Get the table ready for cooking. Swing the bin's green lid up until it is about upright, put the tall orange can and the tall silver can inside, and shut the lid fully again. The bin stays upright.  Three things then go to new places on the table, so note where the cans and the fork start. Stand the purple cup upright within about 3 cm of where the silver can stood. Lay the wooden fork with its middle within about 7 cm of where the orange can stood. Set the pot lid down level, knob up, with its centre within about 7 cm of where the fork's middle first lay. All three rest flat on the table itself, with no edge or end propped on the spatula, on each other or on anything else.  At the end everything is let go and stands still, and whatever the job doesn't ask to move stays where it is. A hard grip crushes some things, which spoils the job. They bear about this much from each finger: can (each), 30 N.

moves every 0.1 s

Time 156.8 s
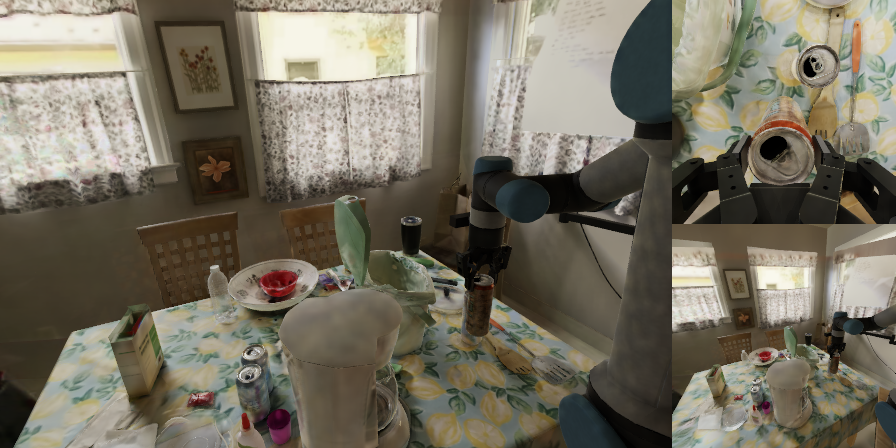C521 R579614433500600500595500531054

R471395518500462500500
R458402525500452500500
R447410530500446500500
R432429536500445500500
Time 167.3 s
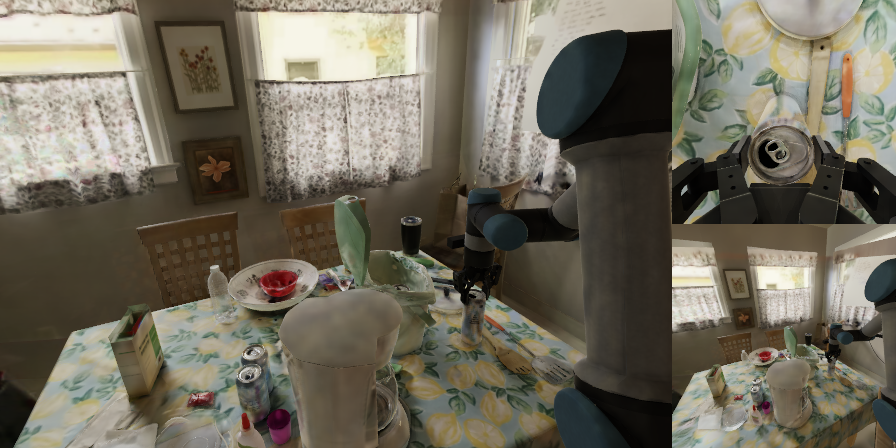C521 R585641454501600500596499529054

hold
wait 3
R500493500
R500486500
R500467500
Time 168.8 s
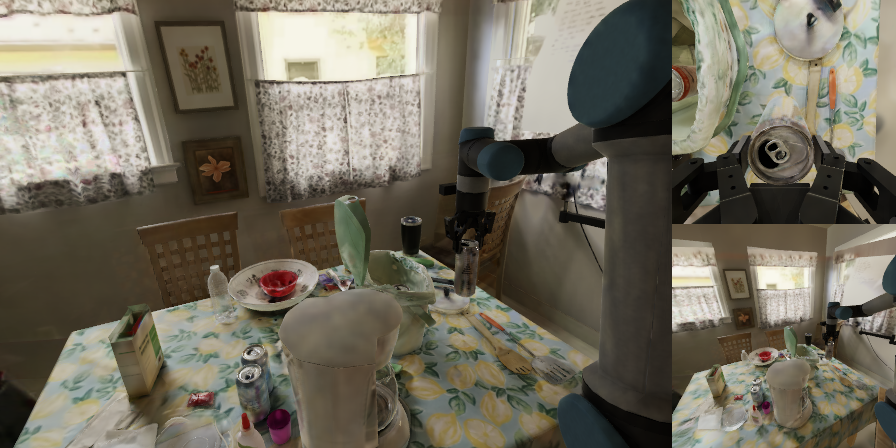C521 R577601458500600499596500528054

R433408528501501500500
R417429527
R405448525
R400469521
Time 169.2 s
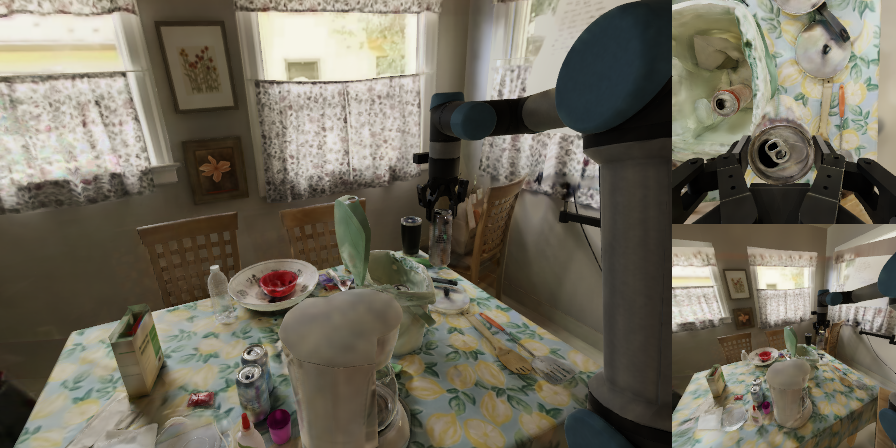C521 R559583465500600500596500527054

R399485518
R409496514
R420502511
R439503508
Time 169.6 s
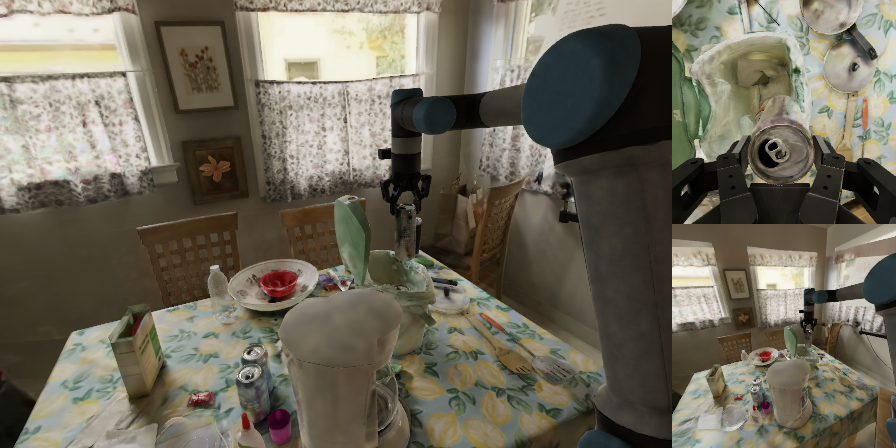C521 R538581469500600500596500527054

R454503506
R471502504
R483501503
R490500502
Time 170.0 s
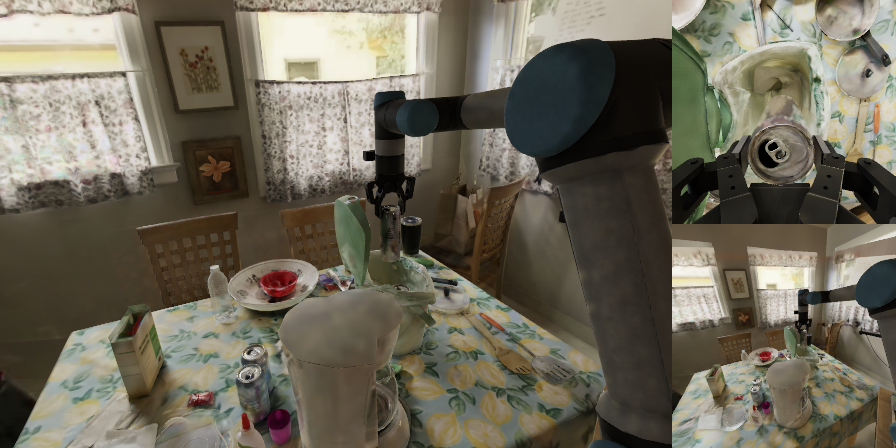C521 R529581470500600500596500527054

R495500502
R497500501
R498500501
hold
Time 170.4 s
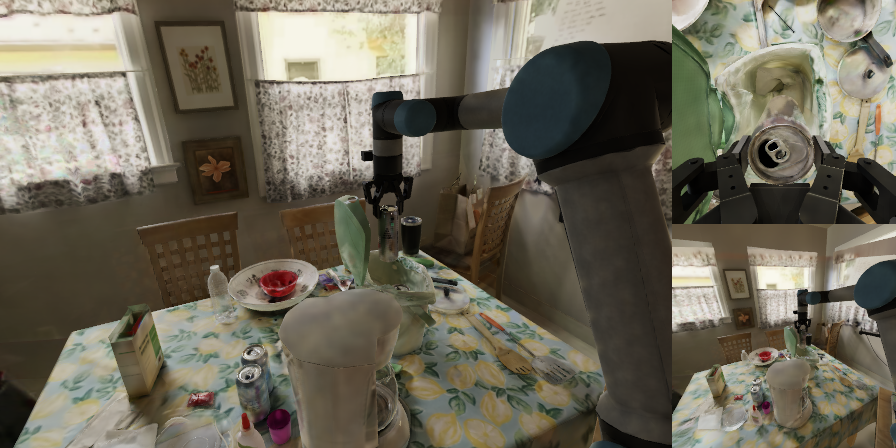C521 R528581471500600500596500527054

hold
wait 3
R501507500
R501515500
R501536500
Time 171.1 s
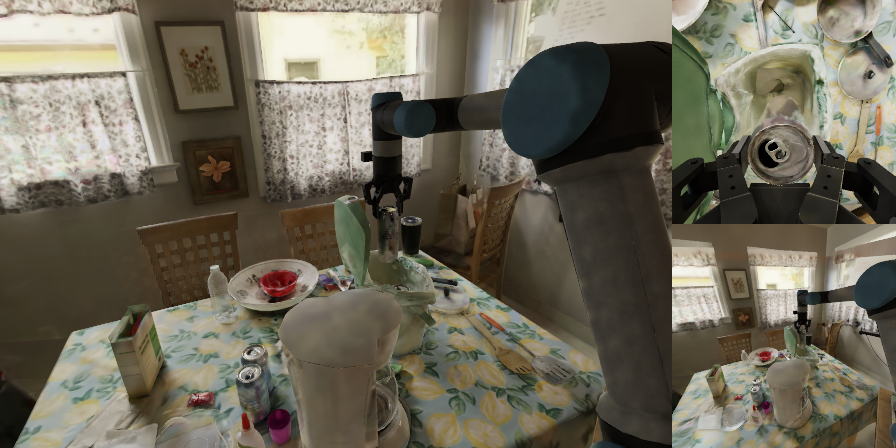C521 R528582471500600500596500527054

R502556500
R502576500
R502591500
R502598500
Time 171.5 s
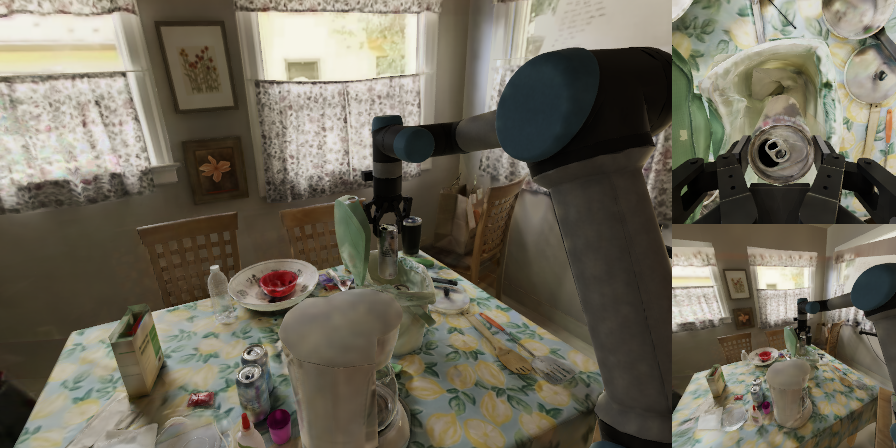C521 R528598471500600501596500527054

R502602499
R502593499
R502583499
R502566499
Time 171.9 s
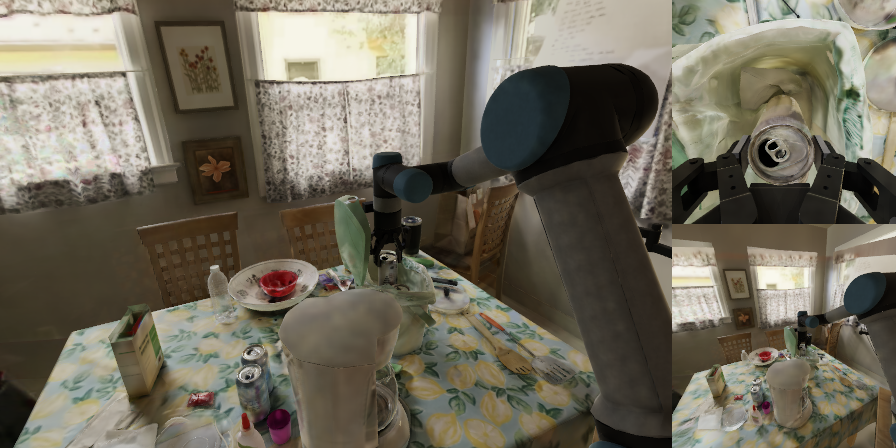C521 R528620471500600501596500527054

R502551499
R502540499
R502532499
R502526499
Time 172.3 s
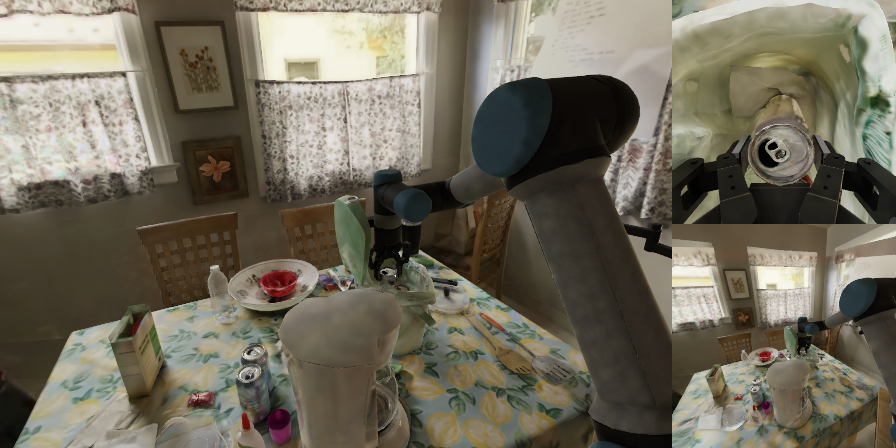C521 R528630471500600501596500527054

R502522499
R502516499499501500507
R502512499499501500507
R502508499499501500507
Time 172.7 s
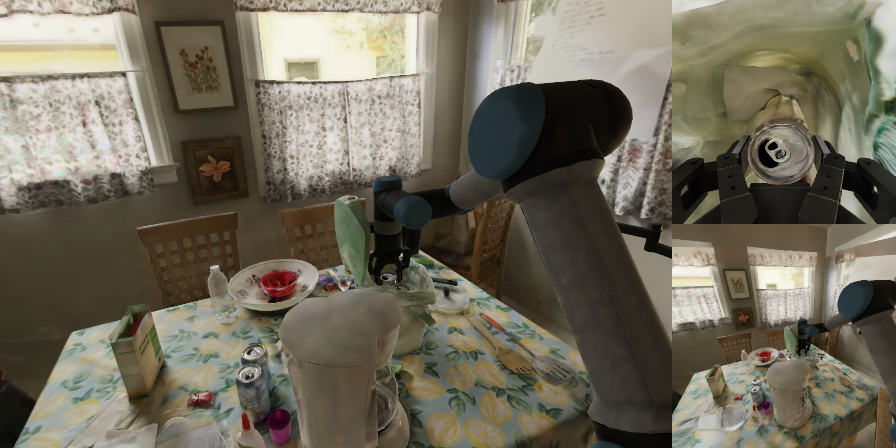C521 R528634471500600500596500527056

R502505499500501500507
R502504499
R501503499
R501502499
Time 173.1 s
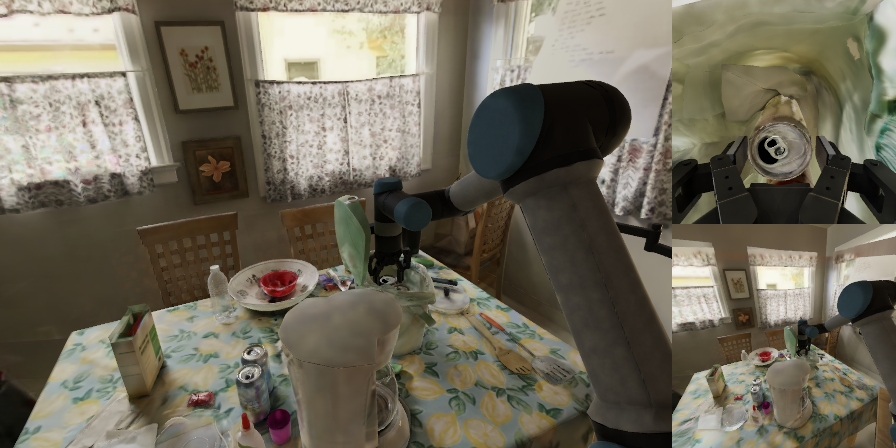C521 R528635471500600500596500526061

hold
hold
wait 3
R500492500
R500485500
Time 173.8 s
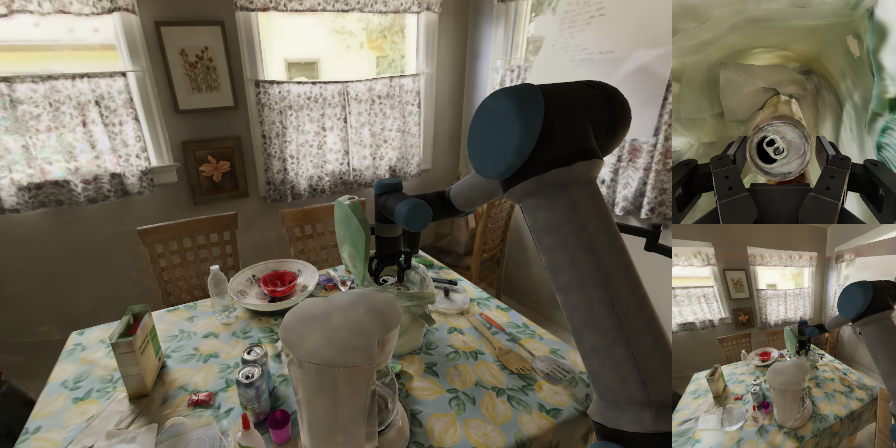C521 R528636471500600500597500526061

R500465501
R500445501
R500430502
R500421501
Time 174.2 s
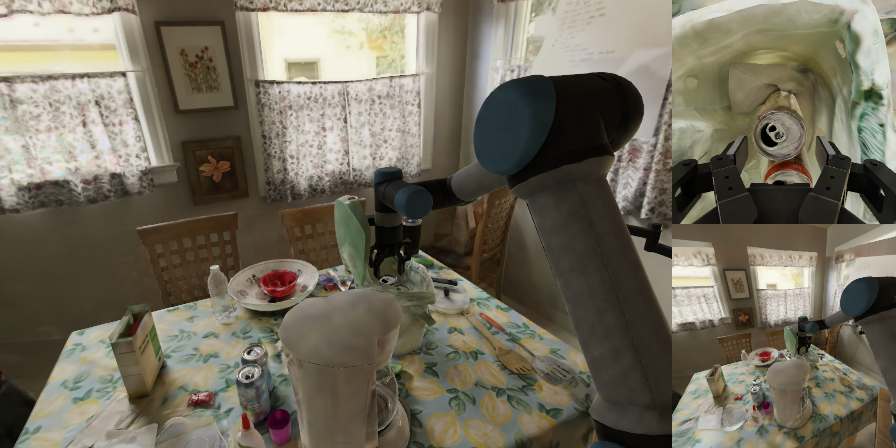C521 R529626471501600500597500526061

R504411497500499500524
R507404493500499500524
R510394489501499500524
R512387486501500501524
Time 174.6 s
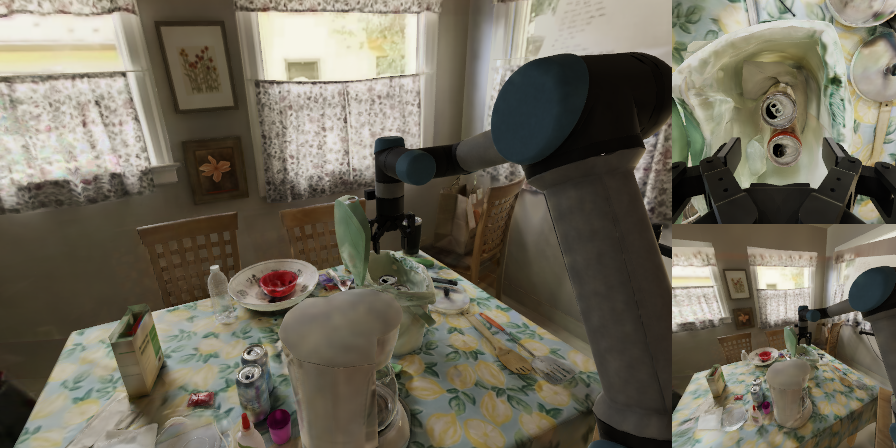C521 R530605469501600499596500527078

R507381485501500501513
R502378486
R484384487
R468391489
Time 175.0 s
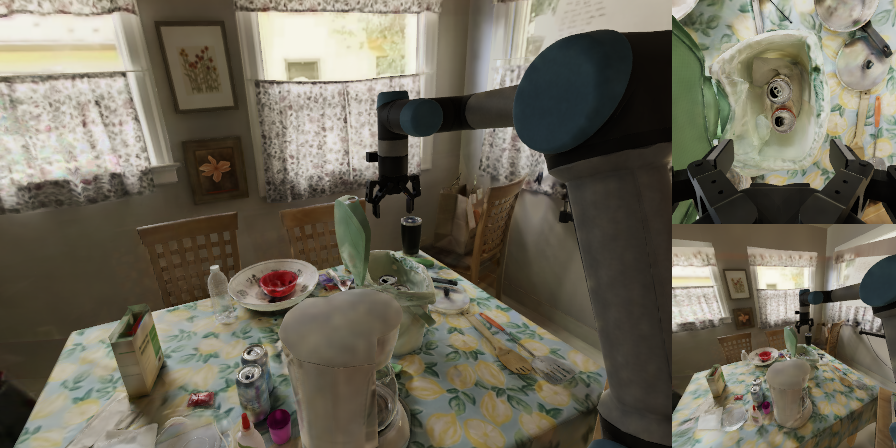C521 R530578466500600499596500526085

R447414485
R431434481
R428459479
R429476477
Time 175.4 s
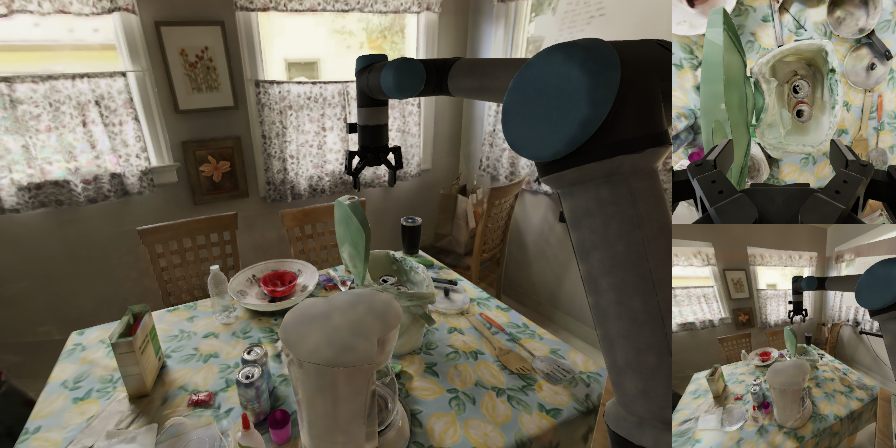C521 R516561463500600500597500526085

R443486480
R456491484
R471494489
R482496493
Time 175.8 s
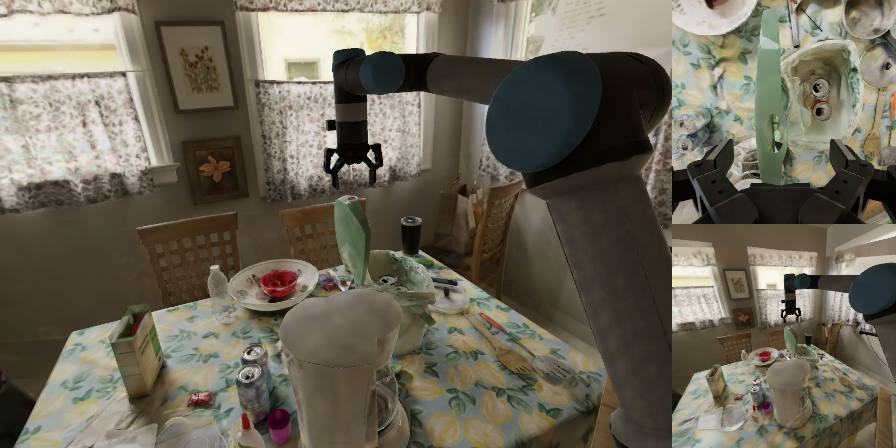C521 R505559459500600500596500526085

R489497496
R494498498
R497499499
R499499499
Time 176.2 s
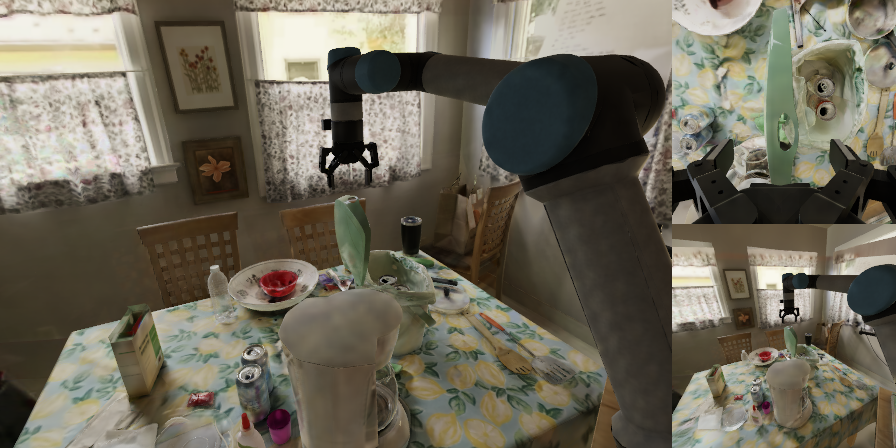C521 R503558459500600500596500526085

hold
hold
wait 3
R502507501
R502514501
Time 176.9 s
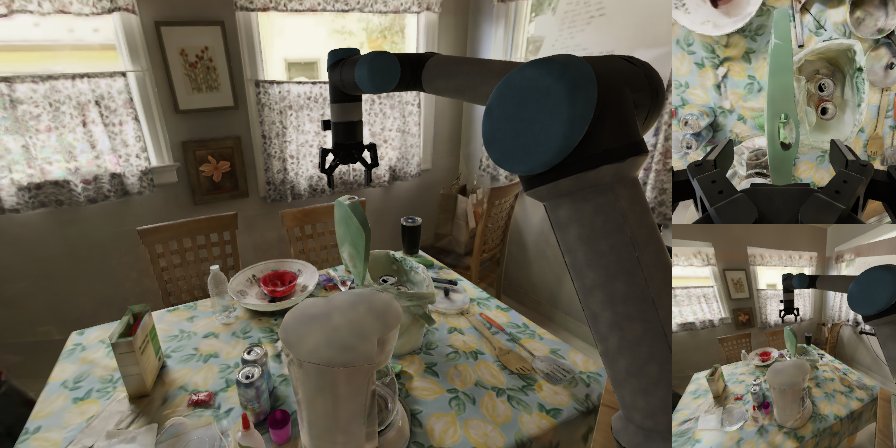C521 R503559458500600500596500527085

R502529501
R502542500
R507545502
R512544503
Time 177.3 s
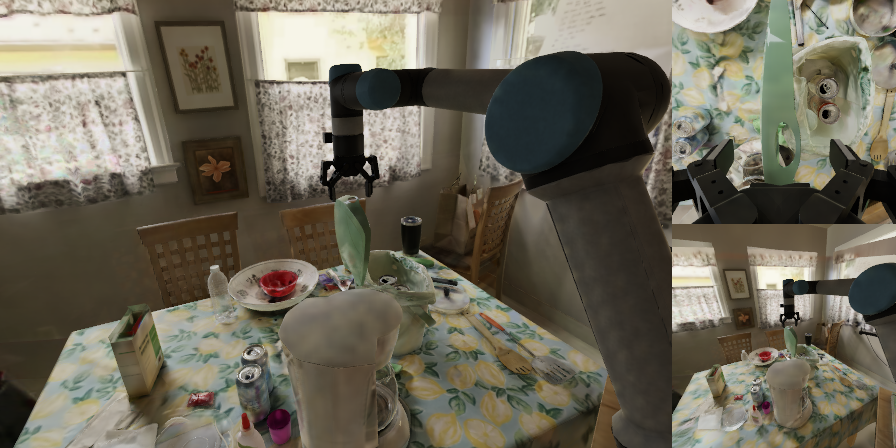C521 R503568459500600500596500527085

R528533508
R543522512
R552522515498500507500
R557525516496500514500
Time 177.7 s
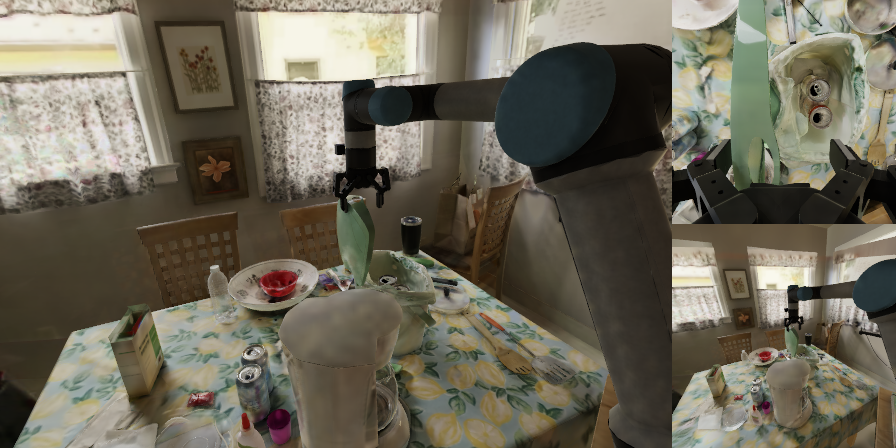C521 R512575461499600499596502527085

R561535517493500526500
R564544518490500537500
R567552519487500547500
R568556520485500555500
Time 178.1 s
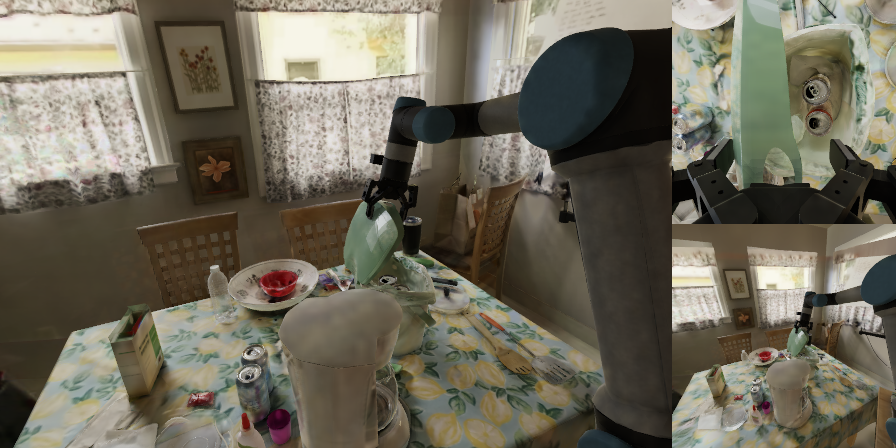C521 R527586465472596490592530525085

R564559518485501557500
R559561517485501557500
R548561515488502549500
R538561512489502541500
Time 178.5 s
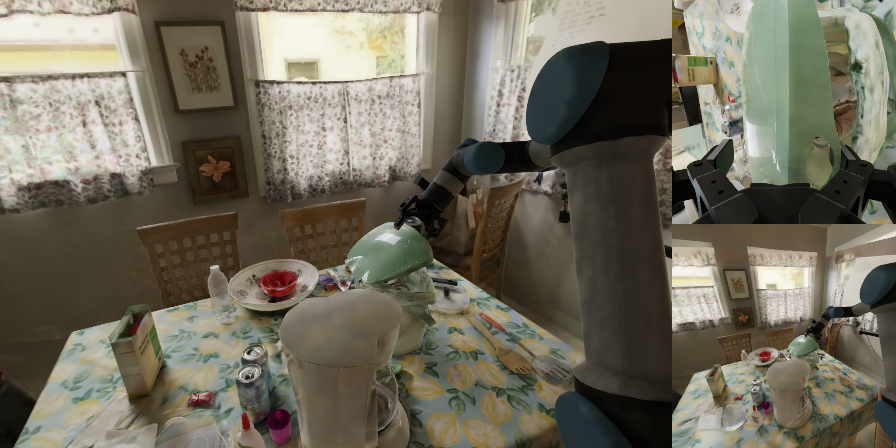C521 R541600469433571480569570520085

R527560509492502531500
R518559506494502523500
R510556503496501516500
R504552501497501510500
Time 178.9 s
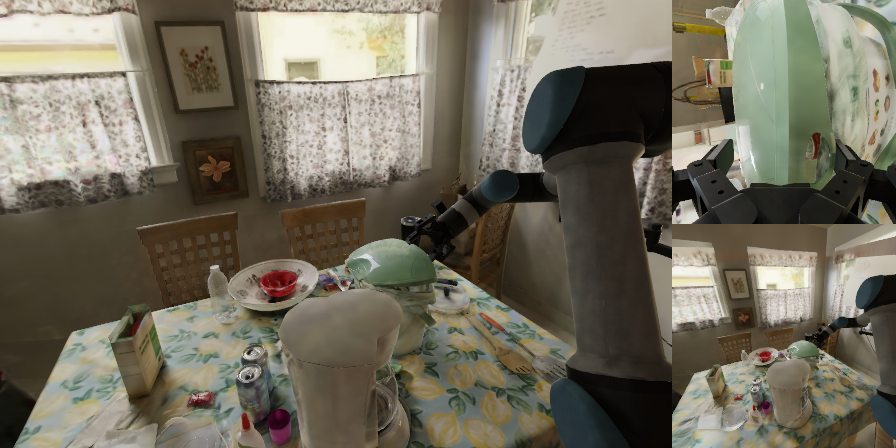C521 R546614470419554477552584515085

R500547499498501506500
R497543499498500503500
R504528501
R513515503
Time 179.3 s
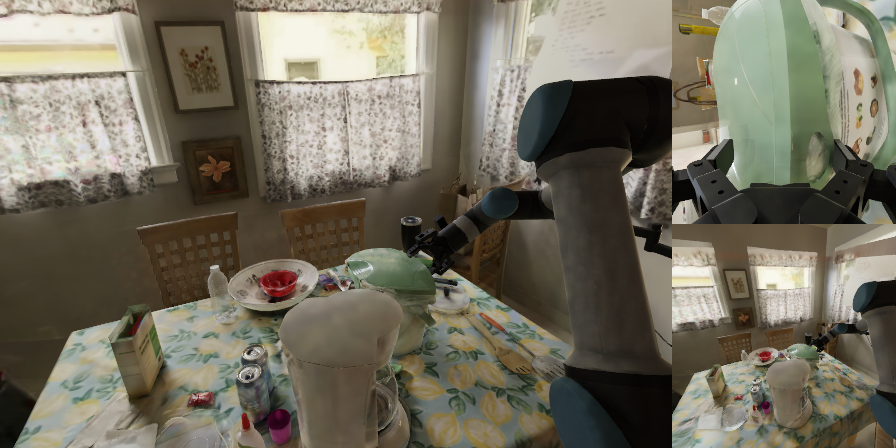C521 R546623470417551477549586514085

R524499507
R534488510
R533484510
R530484509
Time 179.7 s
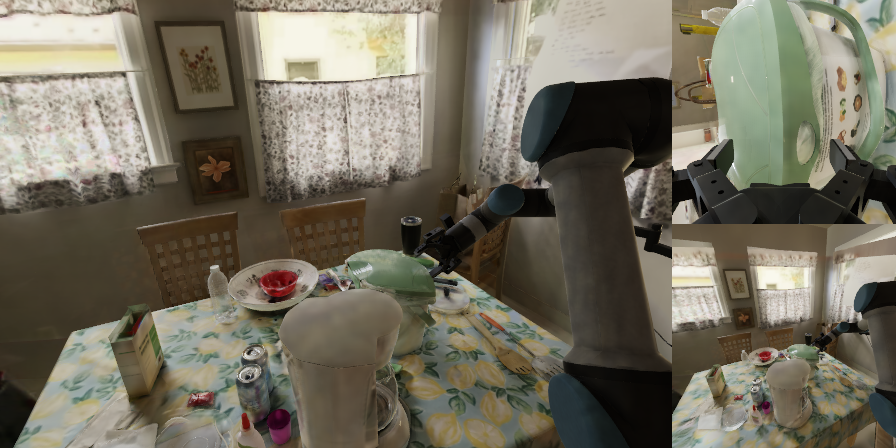C521 R553622472417550476548586513085

R521487507
R514491505
R508494504
R504496503
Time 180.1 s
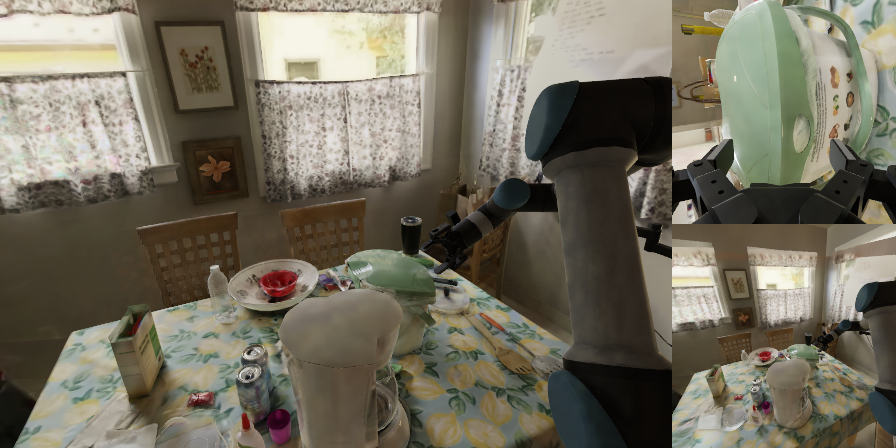C521 R557620473417550476548587513085

R502497502
R501497502
R501497501
R501498501
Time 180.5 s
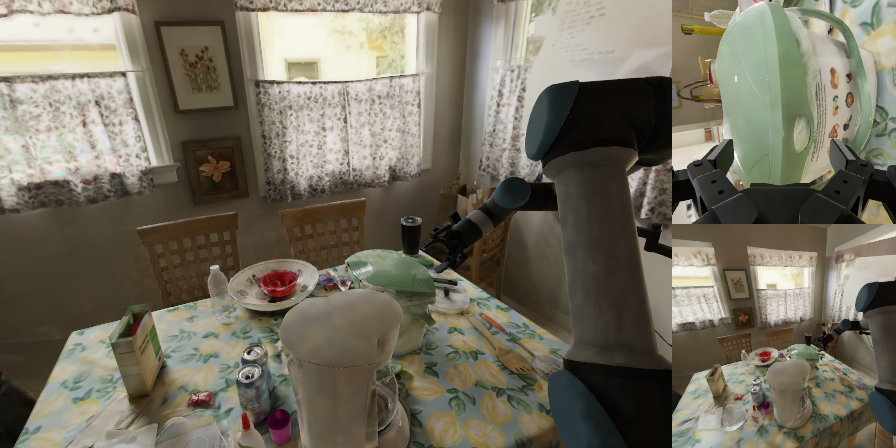C521 R557620473417550476549586513085

hold
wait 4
R506499500
R512498500
R531499497501501497461
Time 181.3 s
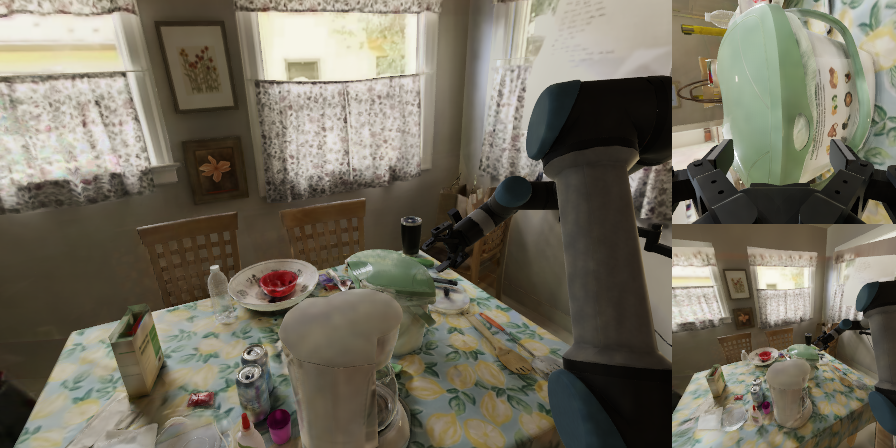C521 R559619473417550476549586513085

R548501495502501493461
R566514486505501482461
R578528477508501472490
R579547466511502460473
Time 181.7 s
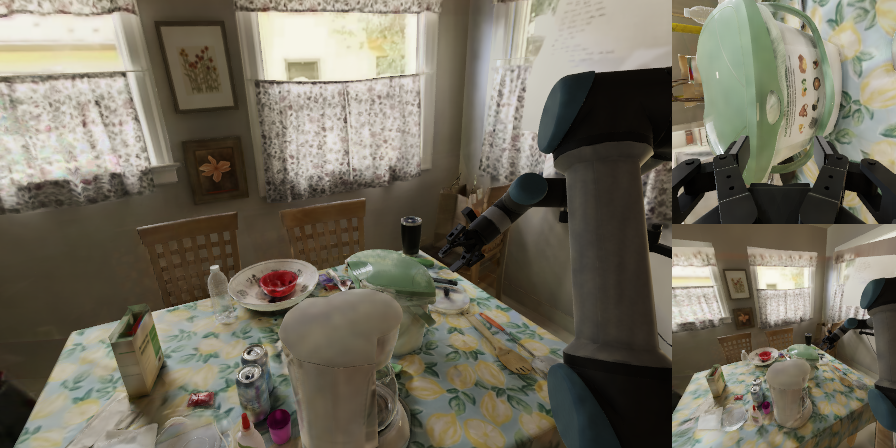C521 R572622471424561479559579516052

R577563459513503451488
R570576455514503446500
R564584453515504443500
R554586458515504446500
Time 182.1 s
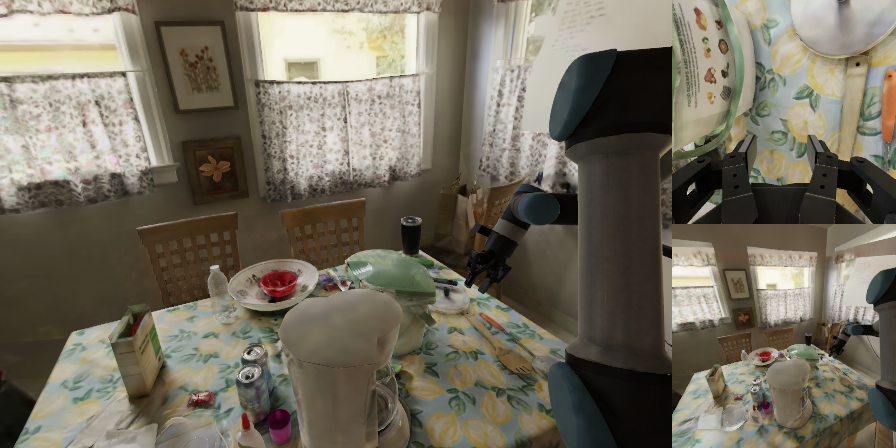C521 R589639460457589488587545522046

R544586463514503451500
R532577472511503461500
R522570479509502470500
R513556485506502479500
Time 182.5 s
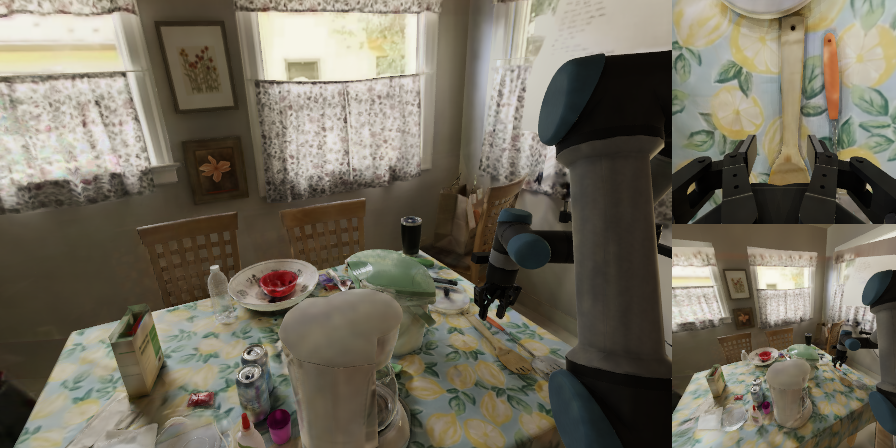C521 R598658454491600498597510523046

R507544490503501486500
R502530492501501492500
R500520494500500496500
R499512495
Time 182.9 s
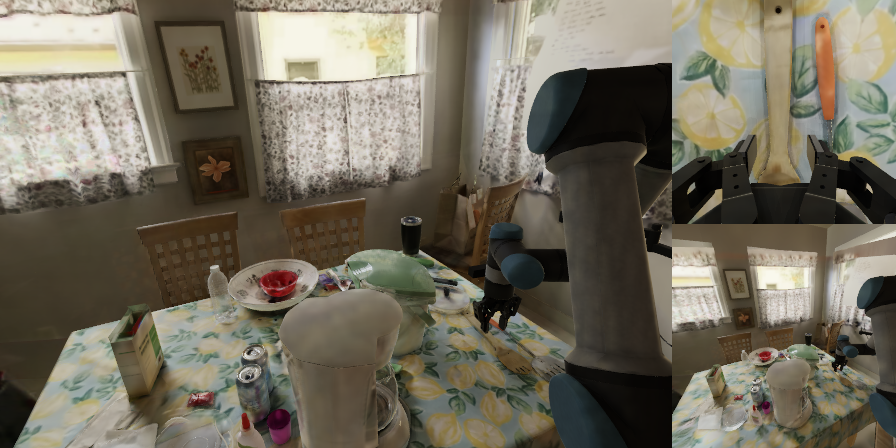C521 R600665452500600501598500522046

R498508496
R498506496
R498505496
R498505496
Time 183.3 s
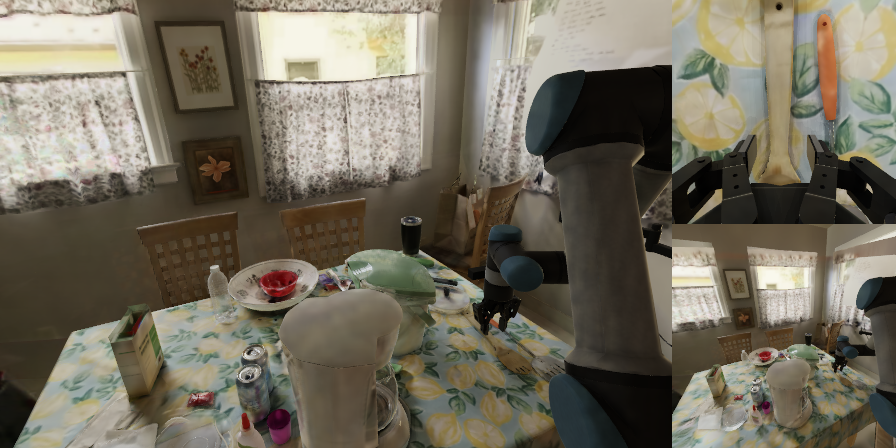C521 R600666452500600500598500522046

R499503497
R499502498
hold
hold
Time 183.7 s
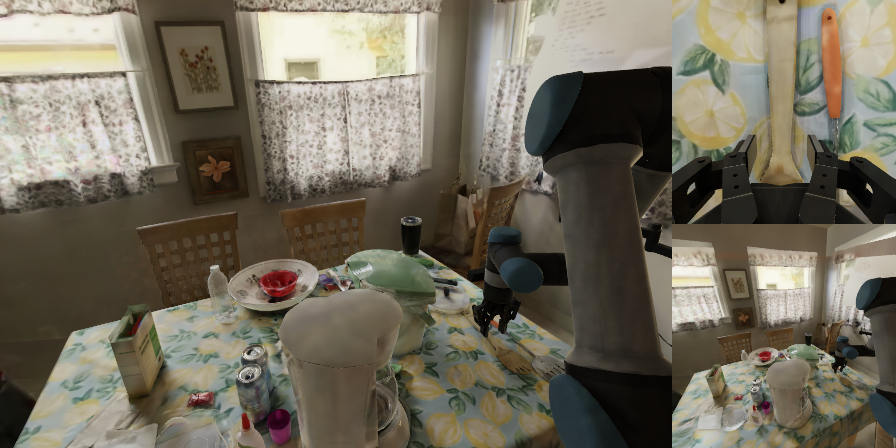C521 R599667451500600500598500522046

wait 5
R500503501
R500506501500502500500
R500510501
R500514501
R500514501
R500513502
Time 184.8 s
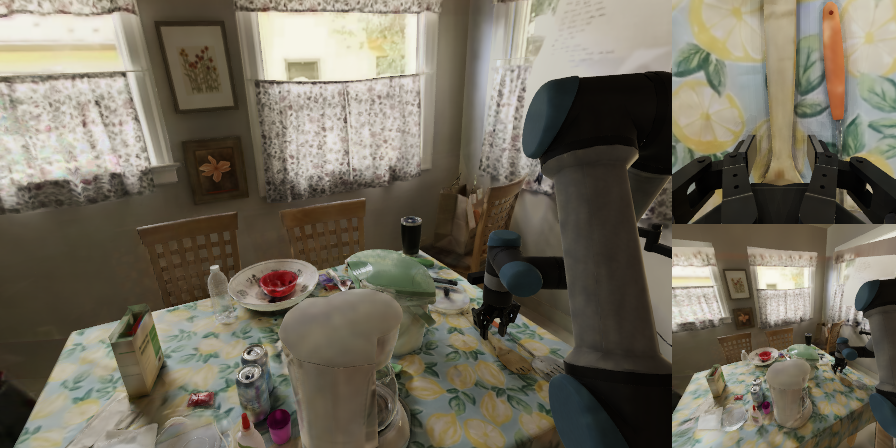C521 R599670451500600500598500521046

R500510502
R500506502
R500504502
R500502501
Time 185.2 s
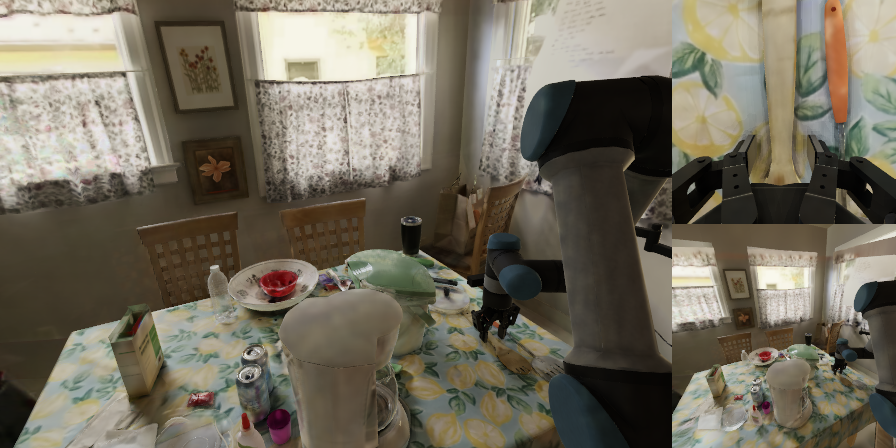C521 R599672451500600500598500520046

hold
hold
hold
R500500501501500500460
R500500501500500500460
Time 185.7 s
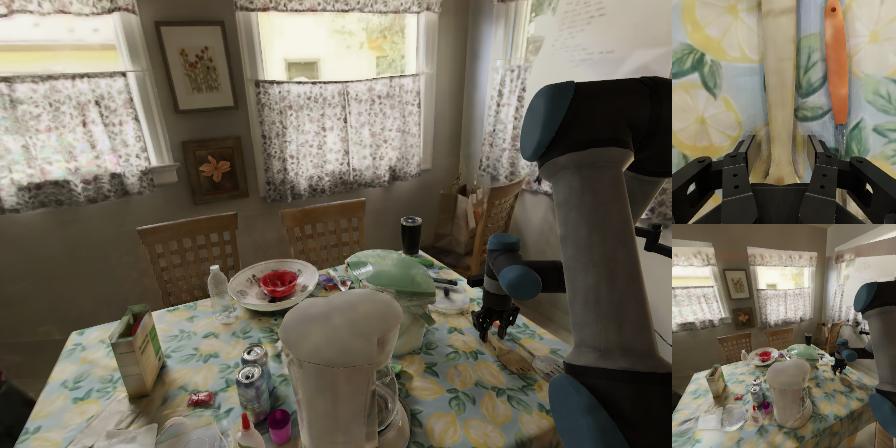C521 R599672451500600500598500520046

R500500501500500500460
hold
R500500500500500500466
R500500499500500500481
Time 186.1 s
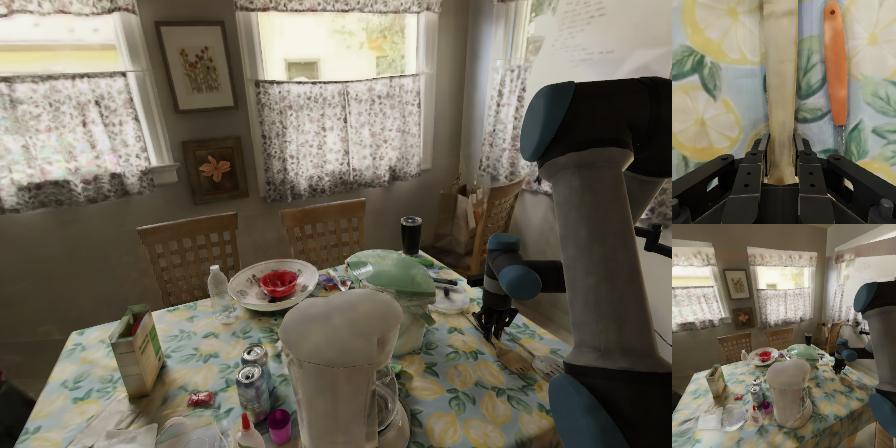C521 R599672452500600500598500520019

R500500499500500500481
R500500499500500500481
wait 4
R501495495
R501490491
R504480476
R507471463
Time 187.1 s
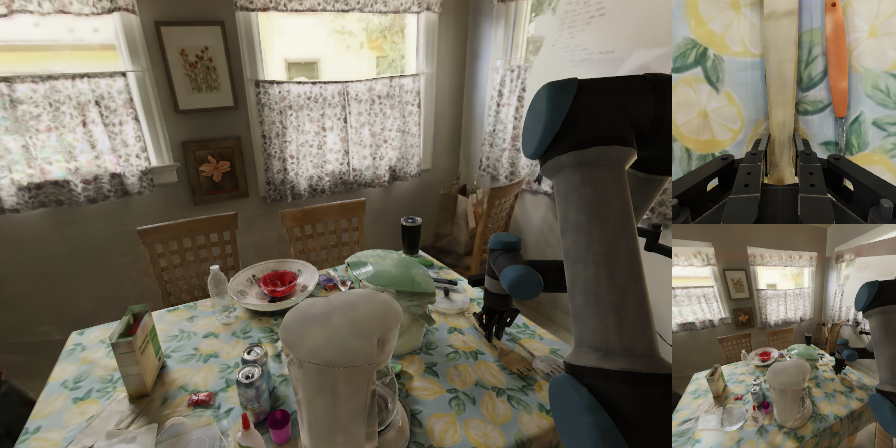C521 R599670449500600500598500520019

R507471443
R505474427500499500490
R493487422500492500490
R480499422500486500490
